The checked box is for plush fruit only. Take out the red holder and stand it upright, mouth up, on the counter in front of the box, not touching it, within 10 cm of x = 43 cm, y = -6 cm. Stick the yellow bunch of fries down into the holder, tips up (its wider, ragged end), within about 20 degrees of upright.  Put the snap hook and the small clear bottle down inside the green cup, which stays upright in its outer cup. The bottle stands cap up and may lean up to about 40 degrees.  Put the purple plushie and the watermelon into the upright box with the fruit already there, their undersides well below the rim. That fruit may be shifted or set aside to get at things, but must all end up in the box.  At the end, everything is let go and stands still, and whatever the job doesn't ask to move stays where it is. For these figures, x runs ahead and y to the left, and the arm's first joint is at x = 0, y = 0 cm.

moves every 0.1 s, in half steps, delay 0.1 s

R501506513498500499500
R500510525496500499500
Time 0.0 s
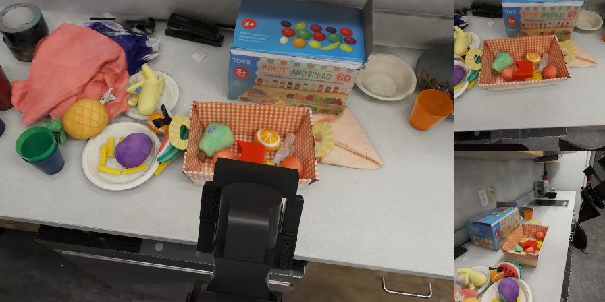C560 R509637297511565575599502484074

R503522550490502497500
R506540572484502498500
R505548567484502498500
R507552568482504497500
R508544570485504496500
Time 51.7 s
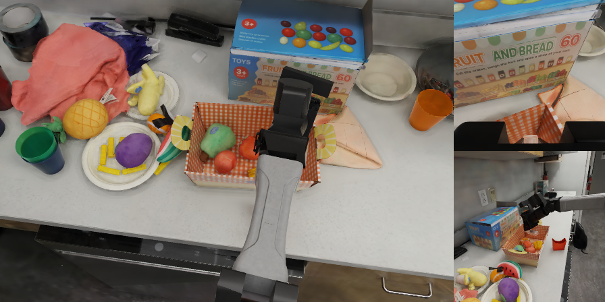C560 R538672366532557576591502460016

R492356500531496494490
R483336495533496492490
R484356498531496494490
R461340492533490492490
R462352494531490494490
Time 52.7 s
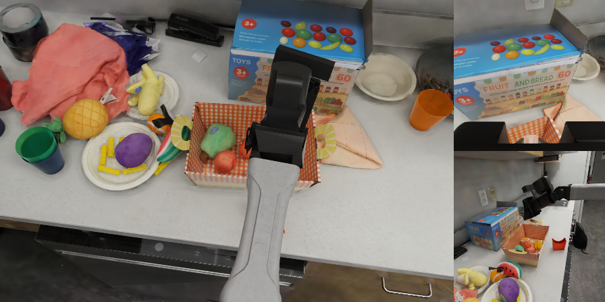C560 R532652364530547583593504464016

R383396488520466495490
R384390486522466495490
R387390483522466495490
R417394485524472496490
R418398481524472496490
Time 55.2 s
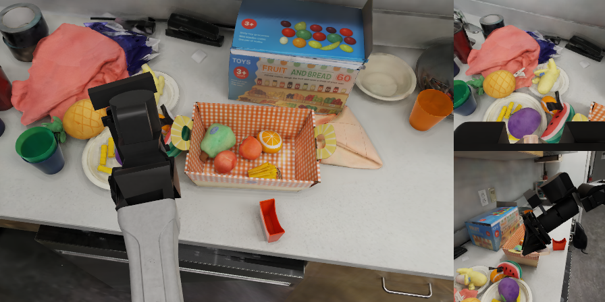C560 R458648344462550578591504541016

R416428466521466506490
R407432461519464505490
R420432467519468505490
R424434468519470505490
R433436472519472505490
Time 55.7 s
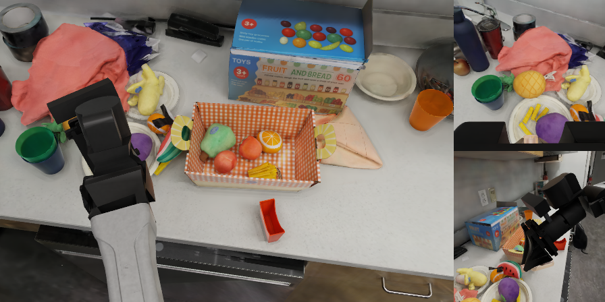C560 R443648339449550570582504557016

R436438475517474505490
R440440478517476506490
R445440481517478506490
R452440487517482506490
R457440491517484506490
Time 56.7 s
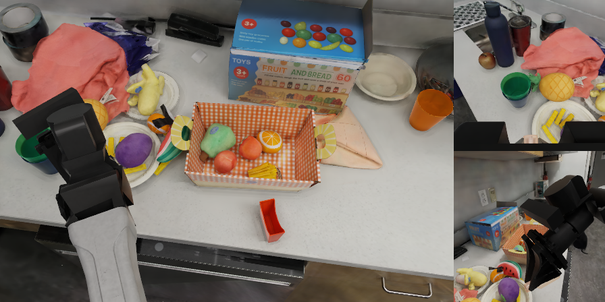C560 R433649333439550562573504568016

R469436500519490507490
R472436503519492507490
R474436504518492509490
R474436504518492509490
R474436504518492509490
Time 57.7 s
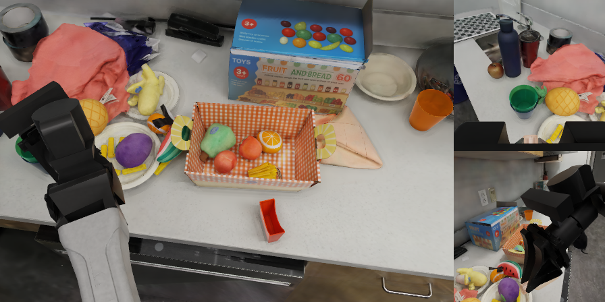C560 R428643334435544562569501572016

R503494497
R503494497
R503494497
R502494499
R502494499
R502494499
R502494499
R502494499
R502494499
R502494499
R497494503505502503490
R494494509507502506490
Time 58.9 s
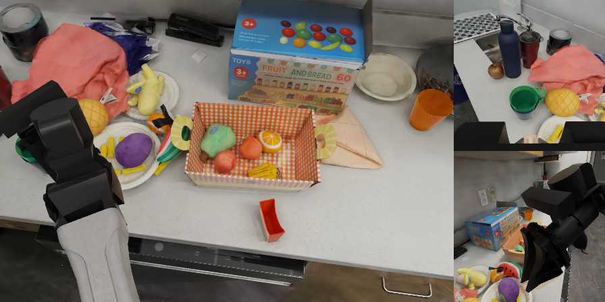C560 R428642334435544562569501572016

R481498516512504511490
R474512522513506514490
R465528524512508518490
R462540527511510520490
R461544531511510521490
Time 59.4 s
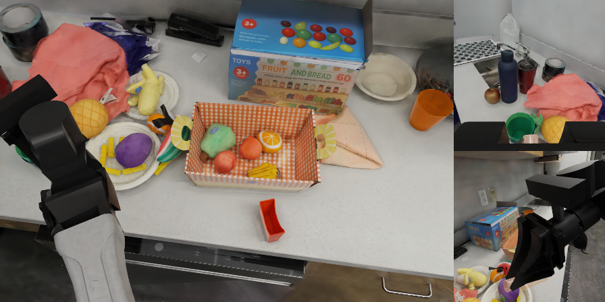C560 R421633340432520570571494571016

R460550535509512521490
R458562543509512521490
R454586550505512520490
R450608557501512519490
R449616561501512519490
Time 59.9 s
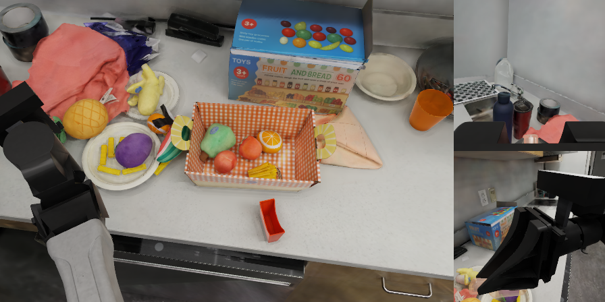C560 R413624345434489574575492565016

R449606561505512520490
R449594561509514521490
R451574560513514522490
R455556554515512522490
R468550543508510519490
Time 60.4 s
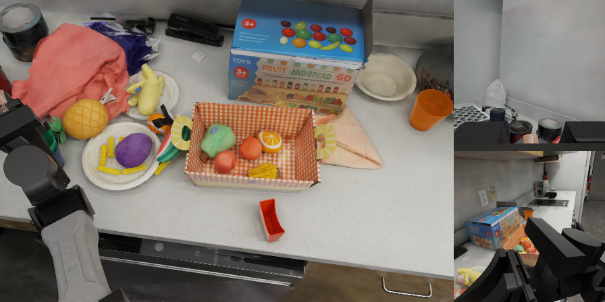C560 R402631355443465574580495559016

R478554536503508513490
R489556528497506505490
R494558521493502502490
R495564517492500500490
R494572517492500498490
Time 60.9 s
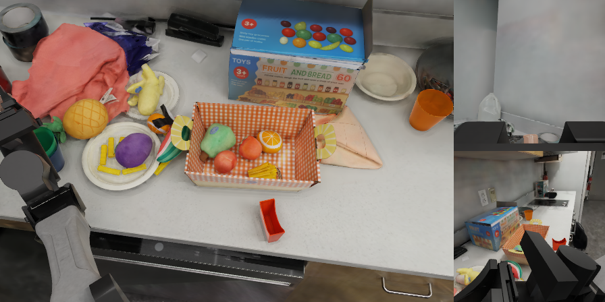C560 R399630358449456574583497556016

R493590519492500498490
R493610519490500497490
R491630520487500495490
R491638518485500494490
R492634516484500492490
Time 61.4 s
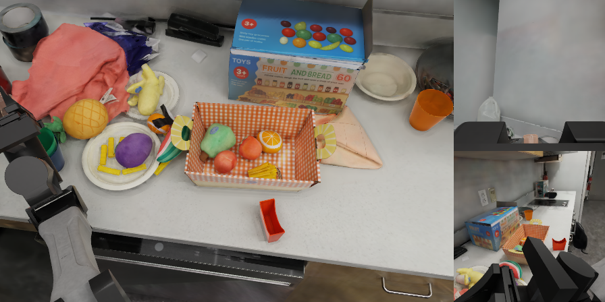C560 R399632358451452572583497555016

R494634515484500492490
R494630515484500492490
R495628513484498492490
R495622513484498492490
R495620511484498492490
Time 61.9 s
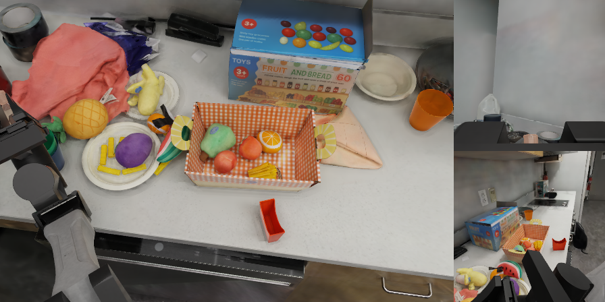C560 R398638359451452572583497555016

R495618511484498492490
R495618511484498492490
R495616511484498492490
R495616511484498492490
R495614511486498492490
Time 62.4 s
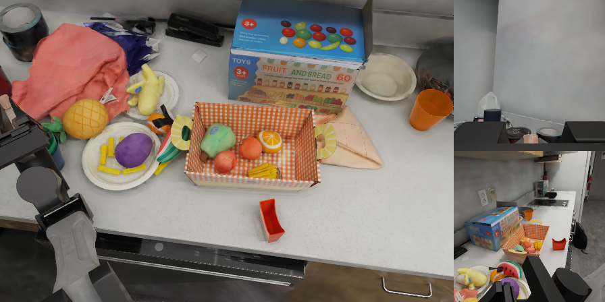C560 R398641359451452572583497555016

R496610509486498492490
R496606509484500492490
R497602510484498492490
R497600510486498492490
R496600509486498492490
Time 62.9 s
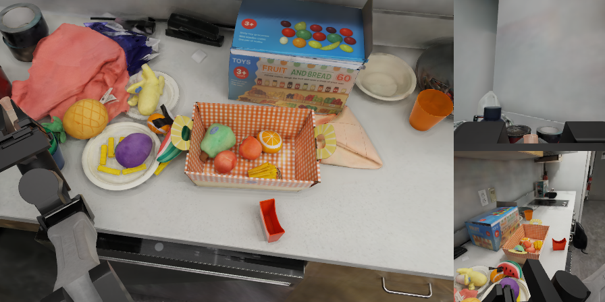C560 R398643359451452573583498555016

R496590509486500492490
R498560506489500495490
R501516502
R502488501
R502484501
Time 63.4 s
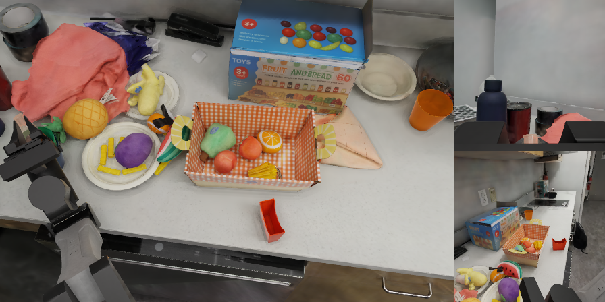C560 R398657360449460576583498556016

R502486501
R502486499
R502486499
R501486498
R501486498
R501486498
R502486501
R502486501
R501486498502500501518
R501484498503500503518
R501486498503500503516
R502488501
R500488500
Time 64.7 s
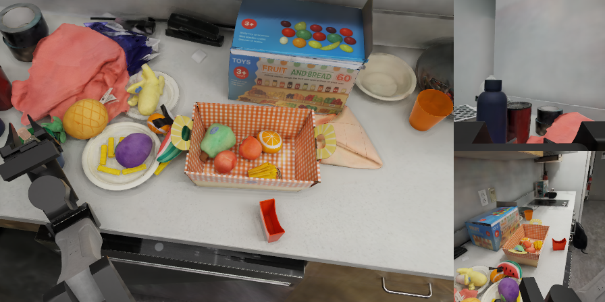C560 R398657360448460576583499556033

R501488498
R501480498
R502472499
R505450495507500504500
R506428491511500507500
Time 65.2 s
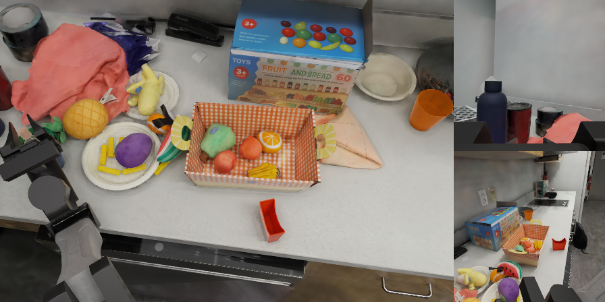C560 R398656360449459575583499556033

R516416494509502506500
R523414498507504506500
R533430509494508500500
R544450522483514495500
R563470529471520492500
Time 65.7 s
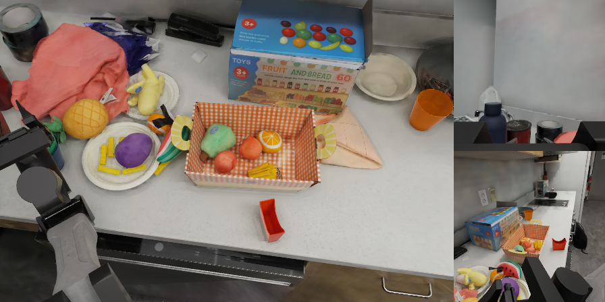C560 R399643359450458576583499555033

R576478532468524489500
R587480523468526489540
R591480516468528489540
R593482502468528489526
R595486494468528489505
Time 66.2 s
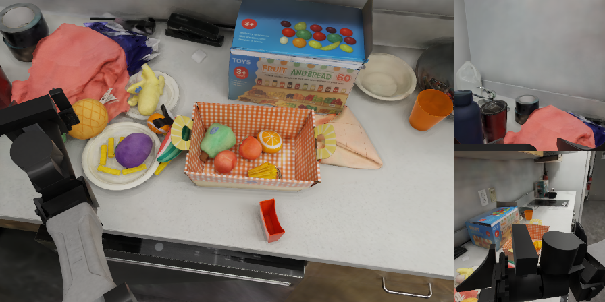C560 R413641362458487590590502543071

R595488484470528488500
R598492480470528488500
R576494485480522491500
R572496479482522491500
R576504472476522490500
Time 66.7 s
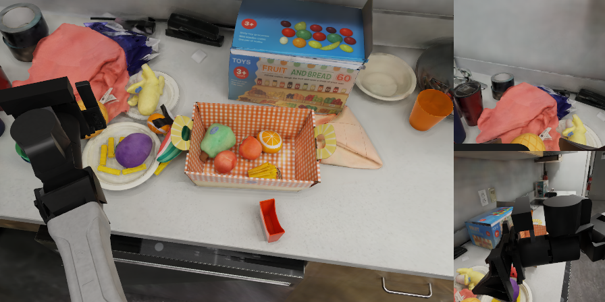C560 R429639358472511595596500528074

R572504471478520490500
R577494468482520491500
R579492461480520489500
R578496456478520488500
R580496457480520489500
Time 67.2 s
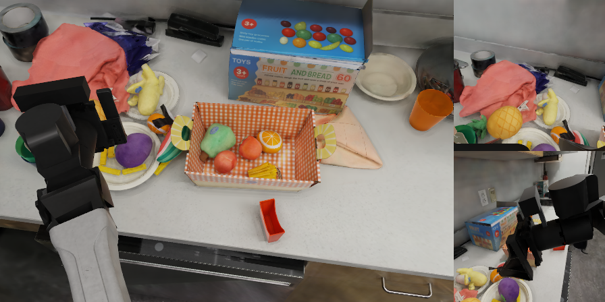C560 R442640349484531594598495518074

R583498460480520489500
R582500462480520489500
R588502473482518491500
R589504482481518493500
R588504488481516493500
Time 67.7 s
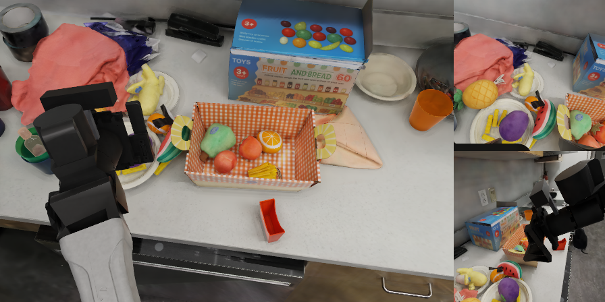C560 R458642339498548588599489508074

R587506492481516495500
R583508497483514495500
R584516501480512497500
R554522506484506498500
R553532510482504497500
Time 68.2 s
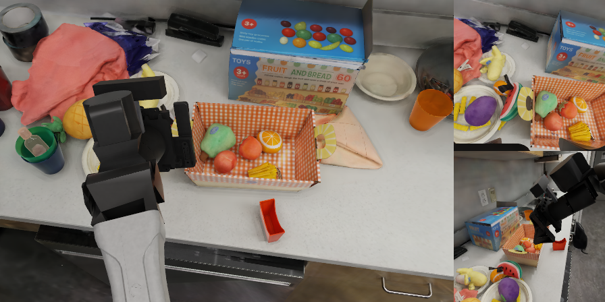C560 R478641336511558581599486497074

R558548507474504495500
R575558507469506494500
R557554513477506494500
R555552512477504494500
R560552507472504495500
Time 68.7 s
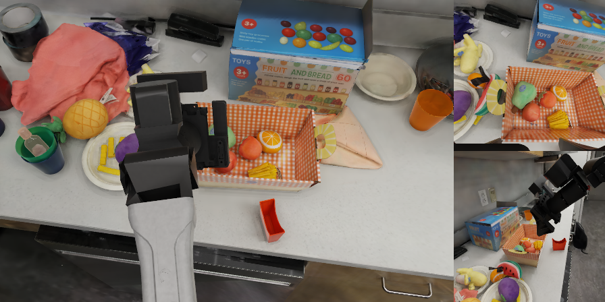C560 R491643335518566573598483491074

R574554509469506494500
R559550511476504496500
R559552511476504496500
R556552506474504497500
R558550509474504495500
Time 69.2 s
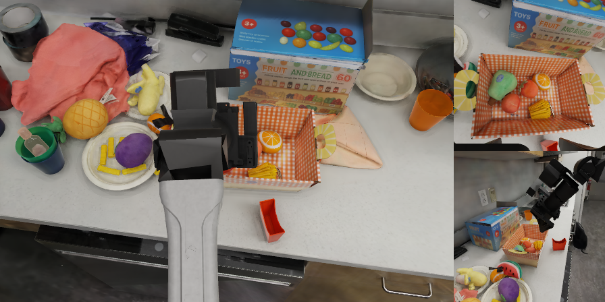C560 R503646334524575562597480488074

R553550510478504496500
R543550509480502497500
R535548507480500497500
R533546507482500497500
R531546508482500497500
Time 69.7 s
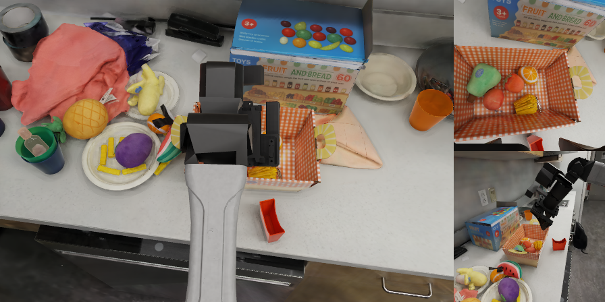C560 R512648333527579555596477485074

R527546507484500500500
R525544509484500500500
R519544507485498500500
R518544509486498498500
R519546507485498500500
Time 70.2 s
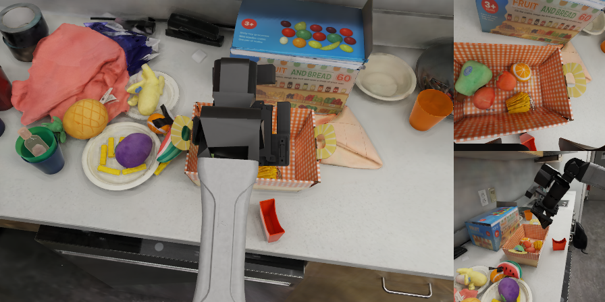C560 R516648333529581551596476484074

R517546506485500500500
R515546506485500500500
R511546507487498501500
R506544508487498501500
R506544508487498501500
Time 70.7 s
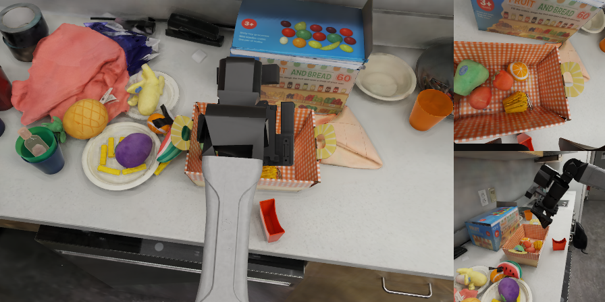C560 R518649333530581550596475484074

R506544508487498501500
R507538506489498501500
R504524501494498500500
R500506500
hold
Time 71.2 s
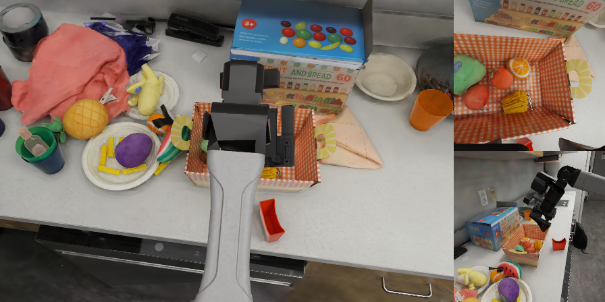C560 R519655334529584546596474486074

R499494498
R499494498
R499496498
R499496498
R499492498
R498486499
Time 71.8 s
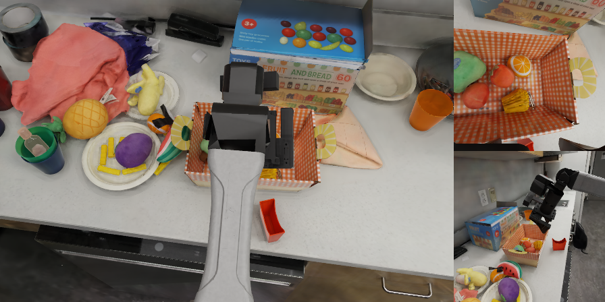C560 R519656334529585544596474487074

R498484499
R500486500
R498488506
R499492510
R503502528508500500500
R506524541508498500500
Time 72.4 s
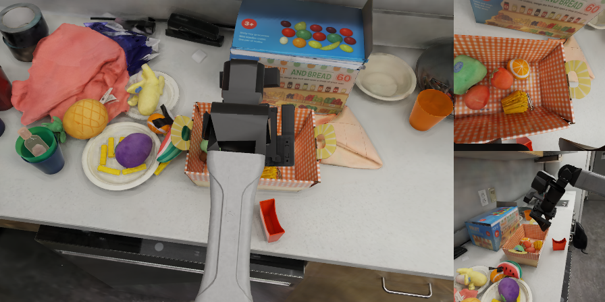C560 R519653334529583548596475486074

R506556547
R507576537491498502500
R508594533485500502500
R508620531476500504500
R508630525472500503500
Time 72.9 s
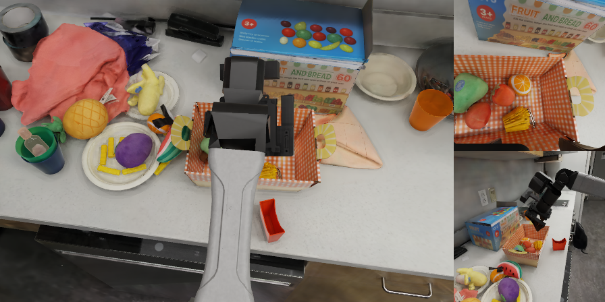C560 R519656342529580553596476485074

R507624514474500504500
R504588507481500503500
R503578503483500502500
R506580502481500501500
R506584502481500501500
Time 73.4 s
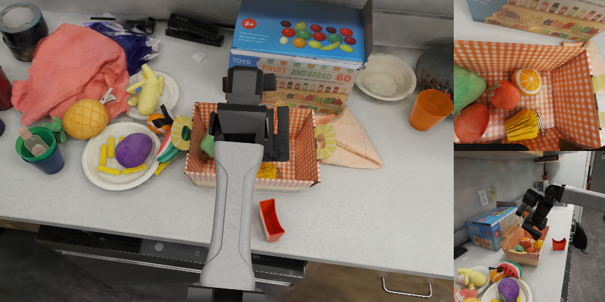C560 R520669344527585546596476488074

R506588500479500501500
R504584499481502501500
R505580497481502501500
R505576497483502502500
R505574497483502502500
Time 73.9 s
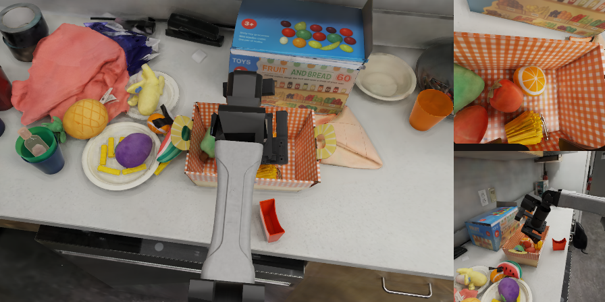C560 R520674345527586542596475489074

R505574497483502502500
R505574497483502502500
R505570497483502502500
R505562497485502500500
R504552499489502501500
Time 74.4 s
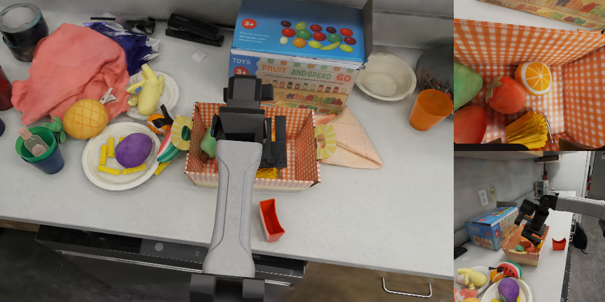C560 R520679344527588539596475490074

R504544499491502502500
R504546499489502501500
R505546497489502501500
R504546499491502502500
R505540497492502500500
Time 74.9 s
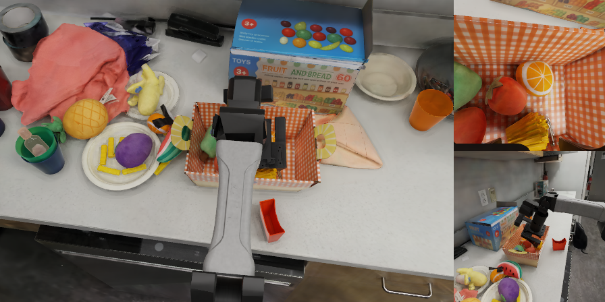C560 R520681345526589538596475490074

R503530495494500500500
R501518496
R499508496
R500494500
R500494500
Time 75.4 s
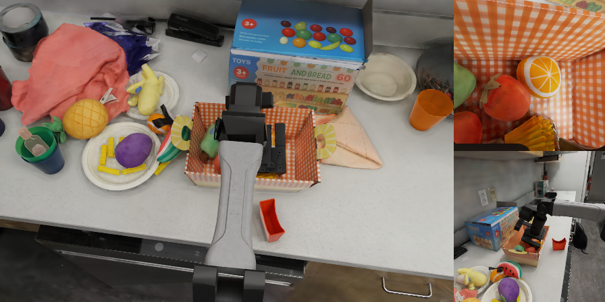C560 R520686344526590534596475491074

R500494500
R500494500
R500494500
R500494500
R500496500
R500496500
R500496500
R500496500
R500494500500500500472
R500494500500500500472
R499494502500500500485
R501498504502500499488
R500506506500500500488
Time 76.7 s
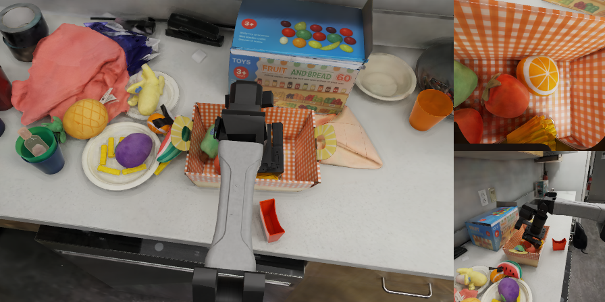C560 R520684344526590535597476491059

R501510498496502499488
R500506500
R501508504
R499500502502500501490
R501492502504502499490
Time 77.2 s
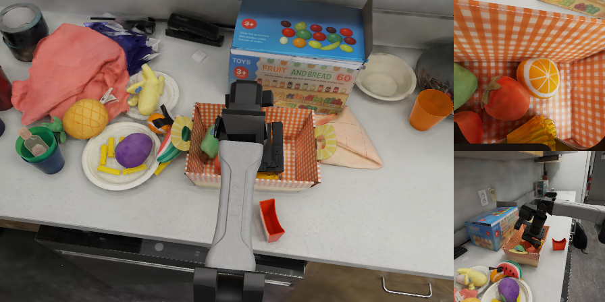C560 R520685344526590535597475491059

R500472500506502500490
R499444498511500499490
R499408498519500499490
R501374498528502497490
R500334494538502498490
